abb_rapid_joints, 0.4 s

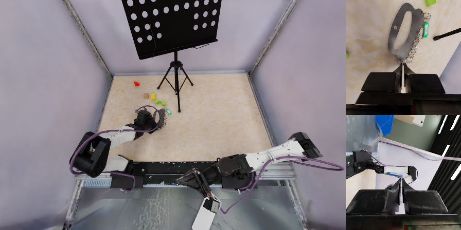R joints 102 45 19 23 -15 -107, -78 14 260, -46 89 -3, -25 -9 96, 3. L joints -24 79 27 2 4 -56, 265 145 25, 55 -32 -77, 33 -76 56, 2. Camera -111 19 860, 48 3 -87, 0 -100 -4
T_ROB_R: MoveAbsJ [102.4,45.5,19.3,23.3,-14.6,-106.8], vmax, fine, tool0;
T_ROB_R: g_MoveTo 3.2;
T_ROB_L: MoveAbsJ [-24.4,78.7,26.5,2.3,3.6,-55.8], vmax, fine, tool0;
T_ROB_L: g_MoveTo 2.0;

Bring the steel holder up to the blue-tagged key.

T_ROB_R: g_MoveTo 0.0;
T_ROB_L: MoveAbsJ [-24.6,74.1,28.9,-4.5,3.8,-55.2], vmax, fine, tool0;
T_ROB_L: g_MoveTo 0.0;
